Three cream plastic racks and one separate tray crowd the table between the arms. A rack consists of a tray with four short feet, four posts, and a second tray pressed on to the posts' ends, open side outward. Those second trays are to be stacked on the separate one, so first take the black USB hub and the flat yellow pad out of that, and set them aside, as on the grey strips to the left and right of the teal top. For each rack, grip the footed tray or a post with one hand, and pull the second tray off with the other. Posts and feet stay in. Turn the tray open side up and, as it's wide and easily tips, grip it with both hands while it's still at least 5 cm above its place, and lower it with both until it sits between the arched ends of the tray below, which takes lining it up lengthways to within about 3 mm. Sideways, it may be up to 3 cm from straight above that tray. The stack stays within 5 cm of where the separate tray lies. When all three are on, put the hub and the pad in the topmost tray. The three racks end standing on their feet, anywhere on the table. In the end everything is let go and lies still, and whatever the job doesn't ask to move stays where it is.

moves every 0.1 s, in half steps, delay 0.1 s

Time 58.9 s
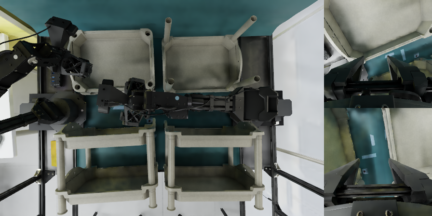C587 R473648258451587501513506599058 L437652291518598508593486467050

R593422398471486504500 L656450431475552473505
R596432390472482503500 L654452427475552473505
R598442389472478503500 L655452425476548472500
R599448390475478504500 L652452424477546469500
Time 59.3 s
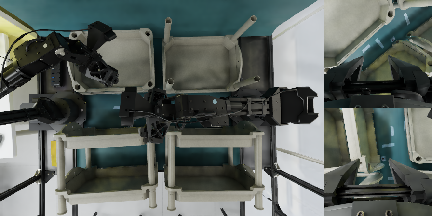C587 R490631243448583483506523597058 L463646280528594484577467446054

R600458392476476506500 L652452419480544465500
R600462389476472506500 L652454419481542463500
R600474389475470504500 L650454416480540461500
R601482391475468504500 L650454411479538459500
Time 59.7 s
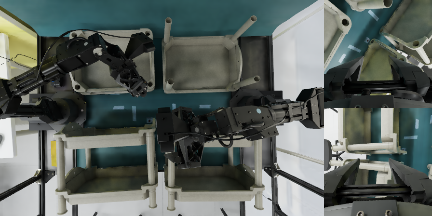C587 R509619225446576464491537592058 L490643269537586463556448435054

R602498389470466500500 L646456409478534457500
R601510387467466497500 L647456406477532456500
R600536388462466488500 L642462404474528455500
R598556389458466479500 L636466401473526453500
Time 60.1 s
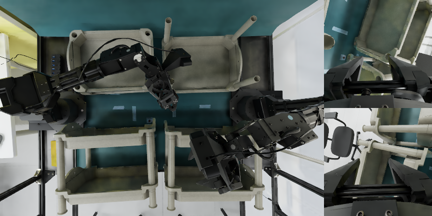C587 R529615208453566442473552581058 L516642256544571445531430435054

R590588395453474461500 L621474404470520459500
R581610400449480450500 L608478408467518463500
R568628413453488439500 L586482417470514468500
R559632427456496433500 L568482427472510472500
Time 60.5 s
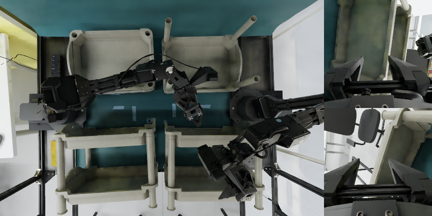C587 R546628191474553419475577559058 L538647242548552429512416447054

R539606453470500446500 L540470448480508479500
R520582469481500458500 L521462462487506484500
R506550481490500476500 L506450477494504485500
R500534487496498484500 L499444480497504486500
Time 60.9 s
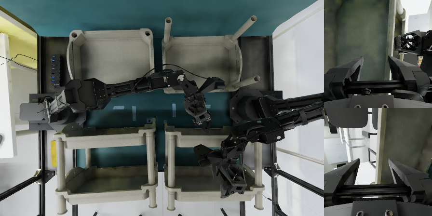C587 R554641184486543411497590544058 L546652236548541423507410457054

R497526490499498489500 L494442485499504485500
R497526490500496491500 L494442485499504485500
R496524488500496491500 L494444485499504485500
R496524488500498491500 L493442486500502487500
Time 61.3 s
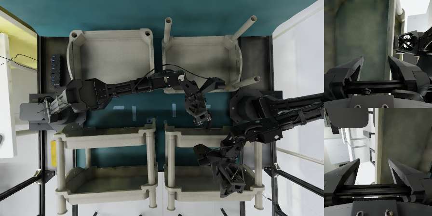C587 R554642184487543411499590543058 L547652236548540422506410457054

R498518492499498494500 L494448488501502488500
R502512495 L493452490499502489500
R499506498 L495466491501502493500
L496482497
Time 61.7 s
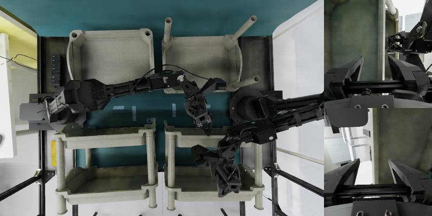C587 R554644183489543410501590543058 L546647234549538422502410457054

L497492499
hold
hold
hold
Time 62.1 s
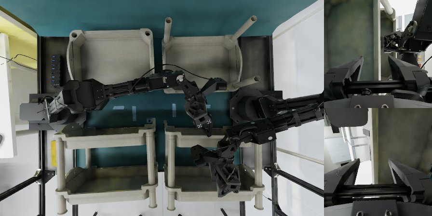C587 R554645183489543410501590543058 L546645234550538422501410457054

hold
R501506488 L502504490
R500510478 L505506479499500498500
R499518462 L503514462
R498524454497500499500 L502520447
R498524452 L499528446
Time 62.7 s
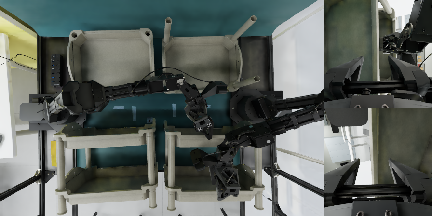C587 R554647178490542410501590543058 L547646230550537422500410457054

R498520456 L498530449
R498512470500502500487 L499526467499500503490
R498506483500502500487 L499518485499500503490
R496502493501502502492 L500512496500500500494
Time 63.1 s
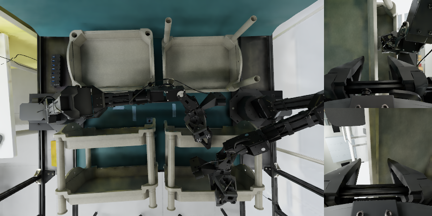C587 R554650171490542410501591542050 L547649222550537421499410457048

R496498497 L500510500
R497496499 L500510500
L499510503
L500512504
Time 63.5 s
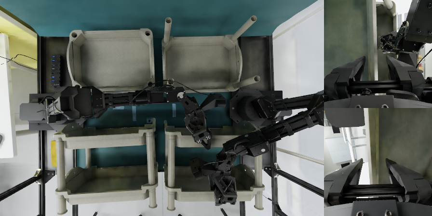C587 R554651171489542410501591542045 L547649221550537421499410457045

R497498499500500500460 L499506503499500503460
R497496499500500500460 L499502503500500500460
R500496500500500500470 L500504500500500500470
R497494499498500501489 L501500502500500500487
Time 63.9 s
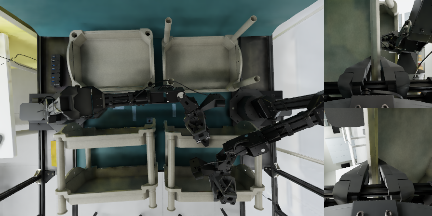C587 R554651171489542410501591542010 L546650221549537421499410457014

R498498501500500500492 L501500502500500500487
R498500501500500500492 L501500502500500500487
R498500501500500500492
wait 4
R500484500503498501492 L498490501501498502490
R498468501 L496478502503496501490
R498452496504496503492 L492470502503494501490
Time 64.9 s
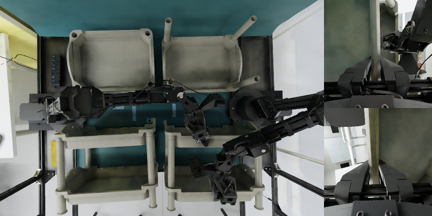C587 R554650171490544411501590544009 L546650221549538422500410456014

R497440495503496505492 L494470505502494504490
R498444488501496506492 L496476518500492504490
R499452480499496507492 L500486531497488506490
R504458473497496508492 L504498547495486507490
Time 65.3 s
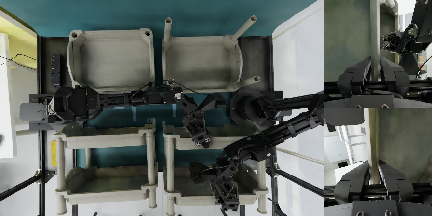C587 R553644171491546412502589546009 L544643221551538423500410456014

R509466466495494507492 L508508559495484507490
R512472467494494505492 L512516566495484507490
R513474469493494504492 L513520572498484505490
R510472479492494502492 L505528554507494501490
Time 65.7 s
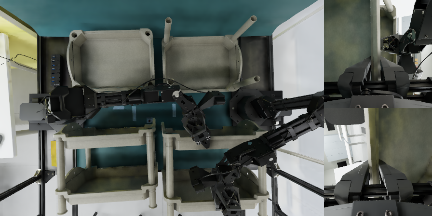C587 R552642167492546412499589546009 L544640223553535423503408460014

R511472486490494498492 L498530539514502497490
R512472489489492497492 L493532531520506494490
R513472491489490497492 L492532524521508493490
R511472494490492498492 L494530519519508493490
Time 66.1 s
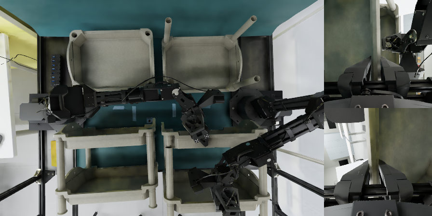C587 R552642167495545411501589545009 L543641224551537422499410457014

R512470496491494500492 L496528513518506495490
R513470495490496503492 L497526508516504496490
R506470499490498503492 L499524498515504494490
R501470502491504505492 L505524497512500498490
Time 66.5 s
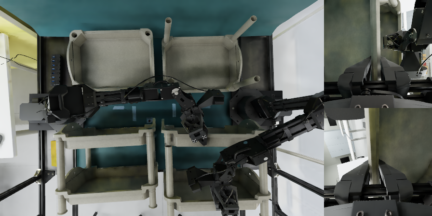C587 R553642167498544410502590544009 L542642224550540423495413451014

R495474507492508506492 L511514494504492503490
R491474509492514506492 L513508495501488502490
R490476512492514506492 L515508494500486500490
R494480510494512505492 L511500499498488501490
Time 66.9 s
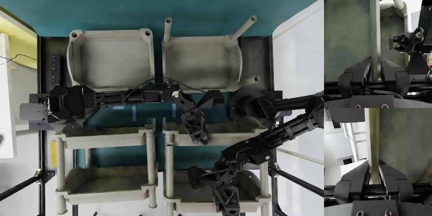C587 R552639167494541409503591541009 L544645225554542427497415448014

R497488508495508503492 L505492497496492502490
R504494503496502500492 L496486500494498501490
R509500495496496497492 L488484504494504501490
R512500494496494497492 L484482504494506501490
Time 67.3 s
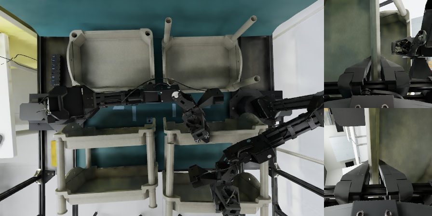C587 R551639168491539408503592539009 L546645226556542429500414449014

R513504491496494497492 L488482506496506500490
R508500494 L492484506
R507500496 L498486505
R507498496 L499488503
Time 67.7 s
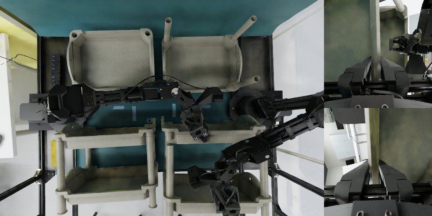C587 R552639167494539408503592539009 L544644227553541426500413451014

R505496497 L500488500
R505498497 L499488498
R505498497 L500488500
R505498497 L499490498
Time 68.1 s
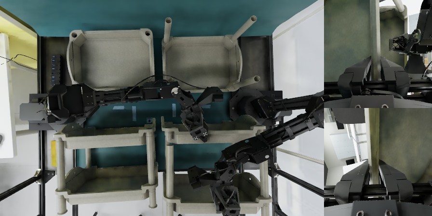C587 R552639167494538408503592538009 L544644227553541426499413451014

R506498499 L500490500
R504498500 L501492502
L500492500
L500494500
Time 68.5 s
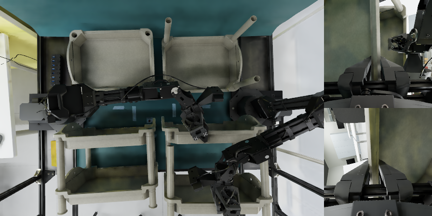C587 R553639166495538408503592538009 L544643227553540426499413451014

hold
hold
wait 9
R507492492 L496492509495506496490
R514486484503502501492 L493484517492510493490
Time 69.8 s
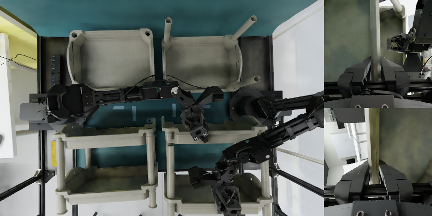C587 R553639166495538408503593538009 L544642227553540425498413452014

R545464461506500508492 L477458555483522484490
R572442443508498516492 L463440589476532479490
R601436461517484541492 L455426604482524478490
R617442487524472560492 L451414597492512475490
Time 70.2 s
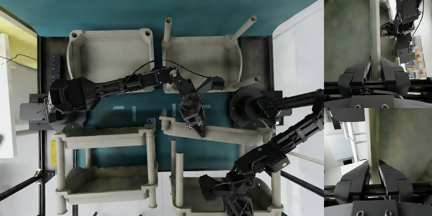C587 R562635160494543410499590543009 L538630235546527415480410461014

R599468525529470568492 L439404552510504477490
R574488547530470568492 L425390512524502476490
R551514564534470566492 L410388479533500481490
R539538570538470566492 L406408474534496487490
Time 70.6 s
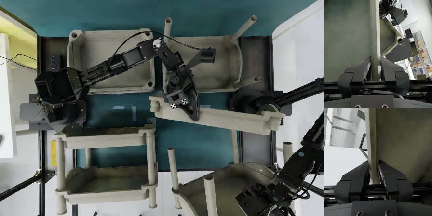C587 R581629165493554416457574551009 L527612246549526417467417455014

R525556570541470562492 L404430471531492495490
R515564569543468561492 L406446470528488501490
R502580573547470557492 L402460472524484503490
R490590577549470556492 L402470476523480506490
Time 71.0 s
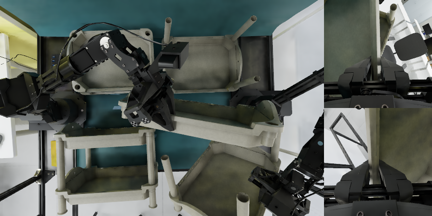C587 R587637178486568428424539552009 L509595241556538427465431437014

R480606583553472549492 L401490488525476505490
R473618588556472548492 L403506496529474503490
R467628593558474542492 L410540517536470504490
R466632596559474539492 L418564533541470506490
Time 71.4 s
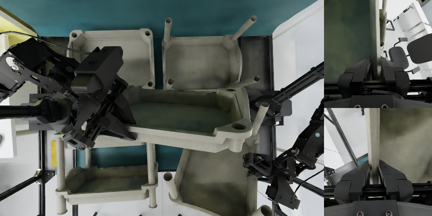C587 R586654193476581447409500541009 L487587239568547444473445421014

R466634599560474534492 L429596550546472510490
R464630600559474532492 L440618563549474513490
R464620595557476527492 L446636571551478516490
R466610592553476524492 L450644578551480521490
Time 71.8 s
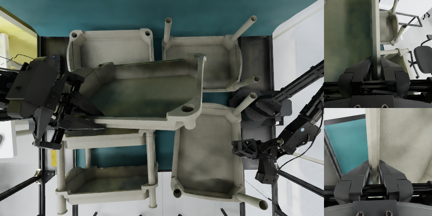C587 R582676210467590471406471518009 L470597246576559471487470405014

R472596577543480518492 L454654580551482525490
R478588566536486513492 L455660582552484527490
R484574540523492506492 L454664585551486530490
R490564521513496504492 L453666587552486531490
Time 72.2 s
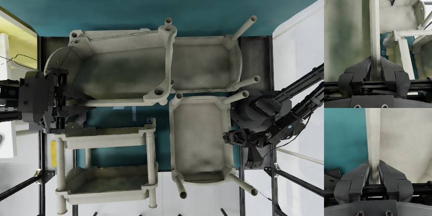C587 R579691223460591487408460500009 L457617259573568500499501400014

R492556511508500503492 L451668588551488534490
R496552509507500501492 L448668587550488535490
R496544509508498498492 L447664581545490535490
R498538510508498498492 L445658576540490533490
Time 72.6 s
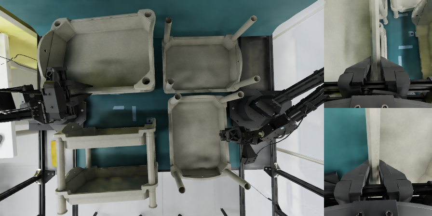C587 R578700224460591489409459498009 L446640273563573527505531405014

R497530513509500500492 L456628554527492531490
R498524514509502500492 L467596537516492528490
R498516510506500499540 L486566521507496523490
R499512507506498499540 L496546513505498518490
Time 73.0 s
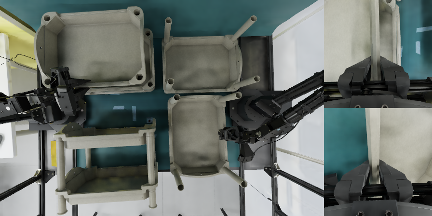C587 R579703225460591491409460498013 L438655280555573540505545411014

R499512507506498499540 L501538511501498515490
R500512509506500499536 L502534508501498515490
R499512507506500499523 L504534507500498513490
R501510506504500498510 L504534507500498513490
